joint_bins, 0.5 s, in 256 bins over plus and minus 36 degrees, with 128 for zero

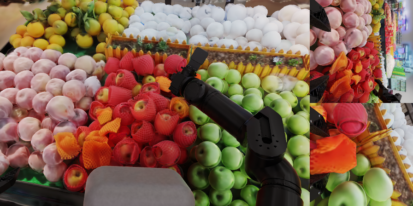R joints 85 -169 -79 -57 -142 4 -55, 742 -51 156, 69 -7 -72, -32 -92 -22, 74. L joints 28 7 78 -144 26 48 -76, 267 440 214, 89 -36 -26, -38 -93 0, 92. Camera -18 -56 918, 63 12 -76, 19 -98 0

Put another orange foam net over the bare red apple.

130 121 129 142 128 132 133 186 128 128 128 128 128 128 128 255
